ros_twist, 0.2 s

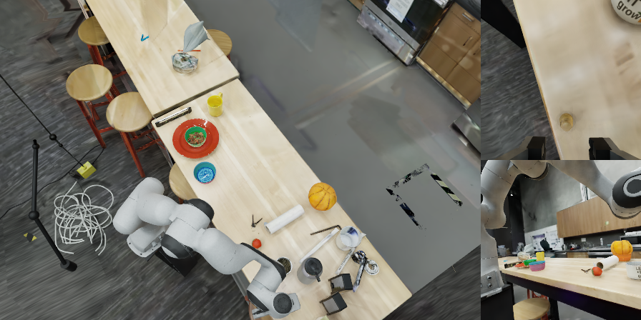R 74 -672 69, 0 1 -100, 82 -57 -1, 33. Camera -101 -624 1684, 35 29 -89, 64 -77 0

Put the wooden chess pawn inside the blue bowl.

twist: {linear: {x: 0.000, y: 0.002, z: -0.082}, angular: {x: 0.00, y: 0.00, z: 0.00}}
gripper: {position: 0.033}
